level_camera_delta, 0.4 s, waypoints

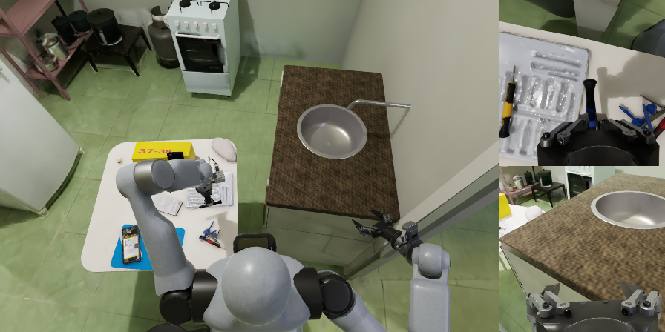R 426 1075 421, -37 58 73, 90 1 44, 90. L -203 1233 544, 1 100 -1, 28 -1 -96, 11. Camera 1317, -1 85 52, 100 2 0

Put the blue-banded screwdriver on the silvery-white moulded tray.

L500501582501515499489
